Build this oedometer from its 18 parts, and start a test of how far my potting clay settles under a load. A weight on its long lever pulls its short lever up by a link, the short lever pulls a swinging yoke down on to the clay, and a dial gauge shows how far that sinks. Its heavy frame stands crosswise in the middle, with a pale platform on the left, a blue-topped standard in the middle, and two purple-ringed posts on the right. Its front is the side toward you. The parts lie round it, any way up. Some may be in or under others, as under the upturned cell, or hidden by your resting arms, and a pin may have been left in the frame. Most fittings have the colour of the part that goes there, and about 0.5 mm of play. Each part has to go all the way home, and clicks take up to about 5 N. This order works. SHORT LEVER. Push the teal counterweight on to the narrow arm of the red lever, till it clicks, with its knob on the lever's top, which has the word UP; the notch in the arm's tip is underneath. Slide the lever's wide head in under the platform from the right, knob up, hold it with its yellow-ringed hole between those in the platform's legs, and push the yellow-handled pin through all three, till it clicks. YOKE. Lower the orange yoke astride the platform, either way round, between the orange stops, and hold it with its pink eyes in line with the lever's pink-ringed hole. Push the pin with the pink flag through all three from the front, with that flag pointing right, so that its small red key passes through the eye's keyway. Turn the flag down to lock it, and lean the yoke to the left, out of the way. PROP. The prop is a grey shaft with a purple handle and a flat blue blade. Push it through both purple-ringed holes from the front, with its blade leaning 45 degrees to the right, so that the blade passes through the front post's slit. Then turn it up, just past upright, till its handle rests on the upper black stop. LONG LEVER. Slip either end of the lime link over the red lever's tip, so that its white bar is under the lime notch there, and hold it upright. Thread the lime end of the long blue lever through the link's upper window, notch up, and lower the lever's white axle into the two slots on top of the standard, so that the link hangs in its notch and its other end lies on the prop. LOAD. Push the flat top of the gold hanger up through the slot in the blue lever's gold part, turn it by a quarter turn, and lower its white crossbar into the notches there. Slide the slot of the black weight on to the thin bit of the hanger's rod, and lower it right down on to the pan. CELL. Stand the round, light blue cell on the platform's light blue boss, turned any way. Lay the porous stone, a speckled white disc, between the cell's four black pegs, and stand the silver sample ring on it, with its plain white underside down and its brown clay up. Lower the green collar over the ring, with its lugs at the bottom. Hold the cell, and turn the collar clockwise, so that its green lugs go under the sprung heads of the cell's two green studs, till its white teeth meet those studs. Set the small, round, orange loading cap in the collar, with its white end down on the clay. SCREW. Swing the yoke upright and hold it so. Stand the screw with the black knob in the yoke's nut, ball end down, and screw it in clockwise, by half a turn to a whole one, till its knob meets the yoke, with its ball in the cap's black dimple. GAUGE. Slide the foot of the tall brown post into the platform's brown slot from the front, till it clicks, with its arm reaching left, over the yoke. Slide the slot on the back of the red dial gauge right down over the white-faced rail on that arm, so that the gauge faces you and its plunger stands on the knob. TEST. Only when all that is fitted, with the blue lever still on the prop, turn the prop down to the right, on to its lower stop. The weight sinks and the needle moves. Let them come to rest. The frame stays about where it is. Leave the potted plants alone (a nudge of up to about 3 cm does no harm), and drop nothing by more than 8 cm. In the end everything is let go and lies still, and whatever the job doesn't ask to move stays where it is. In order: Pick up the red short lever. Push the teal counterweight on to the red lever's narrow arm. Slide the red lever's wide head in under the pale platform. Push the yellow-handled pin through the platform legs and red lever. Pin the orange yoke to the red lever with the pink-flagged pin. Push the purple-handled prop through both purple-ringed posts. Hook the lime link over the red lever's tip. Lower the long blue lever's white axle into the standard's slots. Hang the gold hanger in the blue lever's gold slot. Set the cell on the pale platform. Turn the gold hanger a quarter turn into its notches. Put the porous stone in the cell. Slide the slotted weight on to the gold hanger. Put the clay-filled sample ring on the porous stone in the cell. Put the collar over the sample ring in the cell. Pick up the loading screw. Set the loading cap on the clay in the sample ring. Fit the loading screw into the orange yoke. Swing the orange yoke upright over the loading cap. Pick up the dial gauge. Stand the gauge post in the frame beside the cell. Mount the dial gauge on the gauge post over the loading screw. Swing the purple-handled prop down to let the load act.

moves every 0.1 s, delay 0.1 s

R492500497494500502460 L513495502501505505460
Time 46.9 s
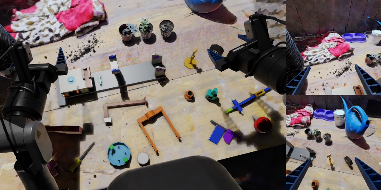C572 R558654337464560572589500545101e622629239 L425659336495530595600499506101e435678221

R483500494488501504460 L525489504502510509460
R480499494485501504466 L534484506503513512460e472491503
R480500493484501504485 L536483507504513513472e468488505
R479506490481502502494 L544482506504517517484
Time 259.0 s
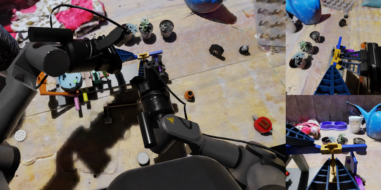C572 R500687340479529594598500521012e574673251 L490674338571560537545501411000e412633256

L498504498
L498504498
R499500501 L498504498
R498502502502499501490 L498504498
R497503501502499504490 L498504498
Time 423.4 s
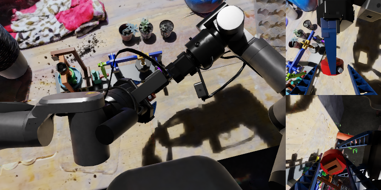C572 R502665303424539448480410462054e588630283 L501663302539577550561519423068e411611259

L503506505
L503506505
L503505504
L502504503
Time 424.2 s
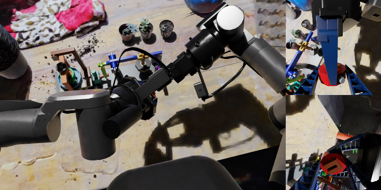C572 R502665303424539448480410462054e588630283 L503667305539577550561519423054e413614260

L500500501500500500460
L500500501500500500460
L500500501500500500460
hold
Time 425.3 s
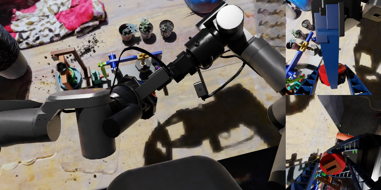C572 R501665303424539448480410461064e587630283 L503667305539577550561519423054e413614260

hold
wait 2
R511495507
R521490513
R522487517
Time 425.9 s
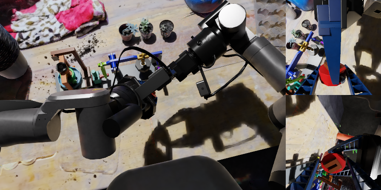C572 R505664304425539447480410462065e587630283 L503667305539577550561519423054e413614260

R519487516
R517488514 L488497502497495497490
R515489513 L476494505493490495490
R508493508 L467491510491486493490
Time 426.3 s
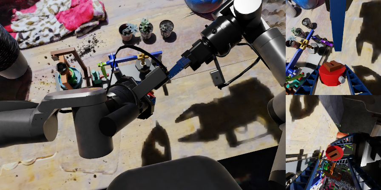C572 R513660310424539448479410462065e586627285 L500667305539578549565515425054e410614258

R501497503 L466490511491485492490
L460488512490483491490
L455487513488481489490
Re501493501 L452487515488480489490
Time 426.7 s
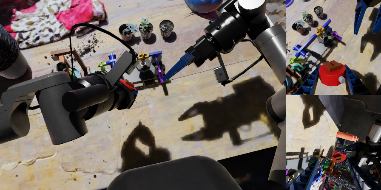C572 R514659312424539448479410462065e585626285 L486663308538580546580496441054e401612251

Re501492501 L452487515488480490490
L453487514487480490490
L452487514487479490490
L452487513488479489490
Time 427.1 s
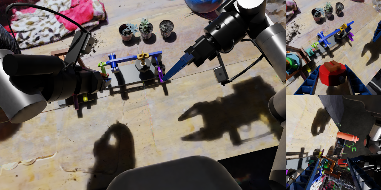C572 R514659312424540448479410461065e585624286 L467658313538583541591474468054e394610242

L452487513488480489490
L452488513488480490490
L454487513488480490490
L460490515490483491490
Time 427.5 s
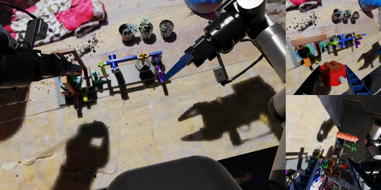C572 R514659312424539448480410462065e585624286 L448653317540584537590457500054e391608237

L466493517492486493490
Re501493501 L481499518496493496490e507497510
Re501493501 L493504519
L499504511
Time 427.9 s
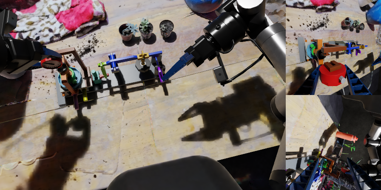C572 R514659312424539448480410462065e585623286 L437652324541584535585451518054e392608239

L500501504
L499499502
L499499502
hold
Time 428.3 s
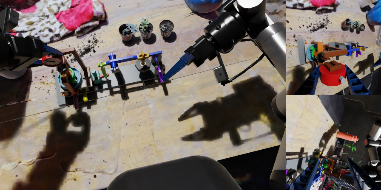C572 R514659312424539448480410462065e585622286 L437653325541584535585451518054e393608241

hold
hold
hold
hold
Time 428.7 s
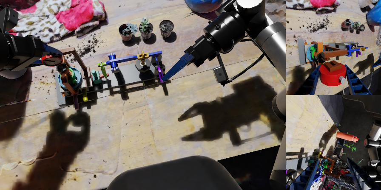C572 R514659312424539448480410462065e585622286 L437653326541584535585450518054e393608241

hold
L499500502
L498501504500501498490
L498502504
L499503502
L500502500
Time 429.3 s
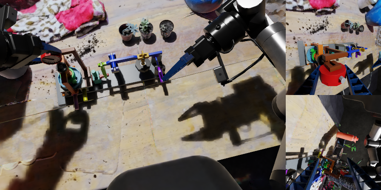C572 R514659312424539448480410462065e585622286 L436653327543583536584449517054e394609242

hold
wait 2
L501502499
L501502500500499500490
L501502500
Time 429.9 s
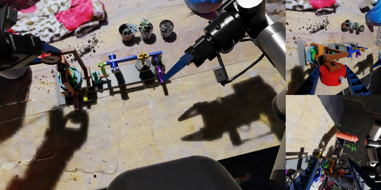C572 R514659312424539448480410462065e585622286 L436654327543583535584449518054e394609242

L500503500
L499504500
L499505499
L500500500
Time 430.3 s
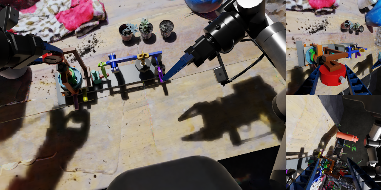C572 R514659312424539448480410462065e585622286 L436655327543583536584449518054e394609242

L500500500
hold
hold
hold
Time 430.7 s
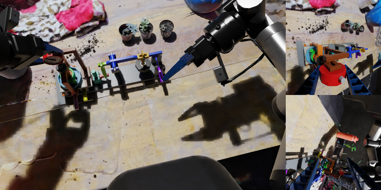C572 R514659312424539448480410462065e585622286 L437655327543583536584449518054e394609242

hold
L499501500
L498501500
L498502500
L498502500
L498503500
L499503500
L499505500
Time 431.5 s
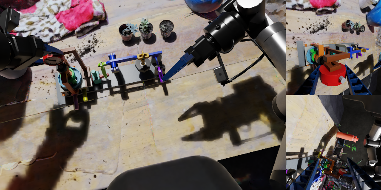C572 R514659312424539448480410462065e585622286 L436656327543583536584449518054e394610242

L499507500
L499505500
L500505500
L500506500
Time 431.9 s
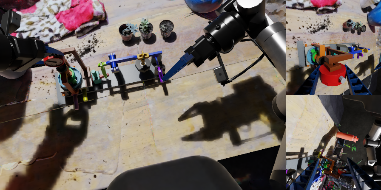C572 R514659312424539448480410462065e585622286 L436658327543583536584449518054e393611241

L500507500
L500505500
L500504500
L500504500
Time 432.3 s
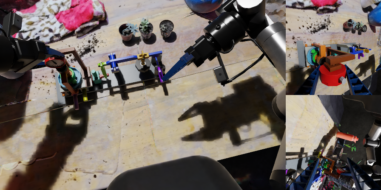C572 R514659312424539448480410462065e585622286 L436660327543583536584449518054e393611241

L500503500
L500502500
L500502500
L500502500
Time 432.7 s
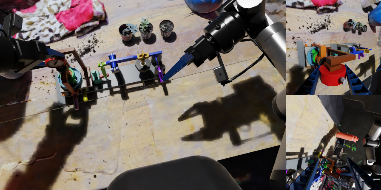C572 R514659312424539448480410462065e585622286 L436660327543583536584449518054e393612241

hold
L500500500
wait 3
L500500500500500500516
L500500500500500500516
L500500500500500500514
hold
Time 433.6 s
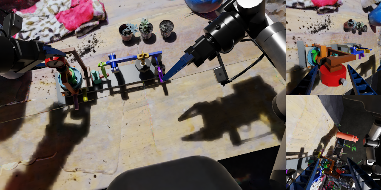C572 R514659312424539448480410462065e585622286 L436660327542583536584449518067e393612241

hold
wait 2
R500500501506498500500 L496492497
R500500502513495499500 L492484493
R499499502517493499500 L487475492
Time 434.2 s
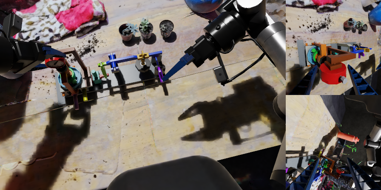C572 R514660312425543449480413456065e586621286 L435659326543583535584449518068e393611240

R498498502518492499500 L486471491
R499499502520491498500 L486472491
R499499502523490498500 L487475493
R498498502525489498500 L488477493
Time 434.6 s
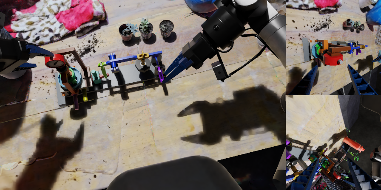C572 R514660313432558455485429431065e588616285 L430650322543583535584449518068e391607237

R498498502525489498500 L489477493
R498498502525489499500 L492485497
R499499502524490499500 L497493500
R499499502524490498500 L499498501
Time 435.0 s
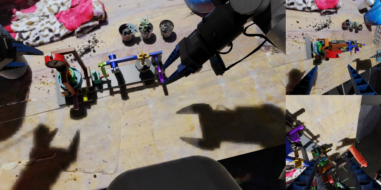C572 R513660315439573469497459409065e593611282 L427643320543583536584449518068e390604235

R498499502525489498500 L499498500
R498499502525488498500 L500498500
R499500501524488497500 L500498500
R499501501522487495500
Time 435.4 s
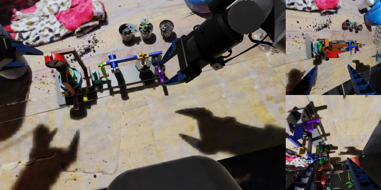C572 R513660316445582488511493401065e598607279 L427643320543583536584449518068e390604235

R498502501521486494500
R498504501518485491500
R499507500516483488500
R498509500513482486500
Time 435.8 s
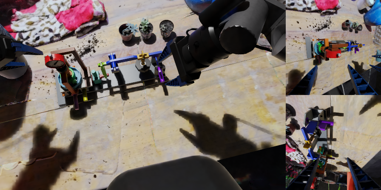C572 R513662317455589503532519407065e598604278 L427643320543583536584449518068e390604235

R498511499511482484500
R498511499510482482500
R497511499508482481500
R497511500508482481500
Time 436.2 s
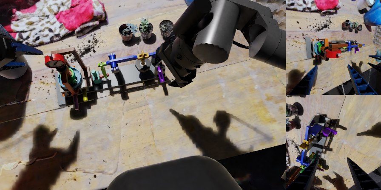C572 R513667318476597509559522422065e590603284 L427643320543583536584449518068e390604235

R498512501508483482500
R499512500508483482500
R499512500508482481500
R498512500508482481500
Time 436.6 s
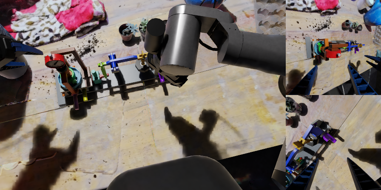C572 R513671318499598518580512442065e577602289 L427643320543583536584449518068e390604235

R498512500508482481500
R499511500507483481500
R499511500507484482500
R499511500507485483500
